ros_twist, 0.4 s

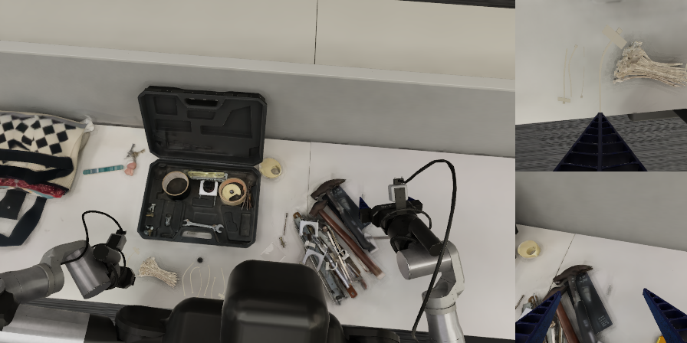R 427 -319 204, 75 22 -62, 26 -97 -3, 103. L 150 394 93, 6 -1 -100, -10 -100 1, 1. Camera 49 2 1355, 35 2 -94, 8 -100 1

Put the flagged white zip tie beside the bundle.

right_twist: {linear: {x: 0.000, y: 0.000, z: 0.000}, angular: {x: 0.00, y: 0.00, z: 0.00}}
right_gripper: {position: 0.103}
left_twist: {linear: {x: -0.032, y: 0.046, z: -0.094}, angular: {x: 0.00, y: 0.01, z: 0.04}}
left_gripper: {position: 0.000}
